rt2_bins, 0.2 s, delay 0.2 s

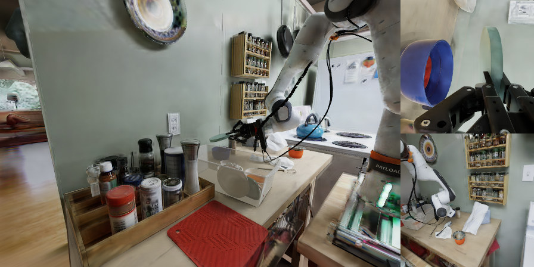R 587 91 136, 76 60 -25, 20 16 97, 13. Camera 32 756 326, 75 -63 -20, -64 -76 -1

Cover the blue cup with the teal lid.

0 128 128 127 128 128 128 255
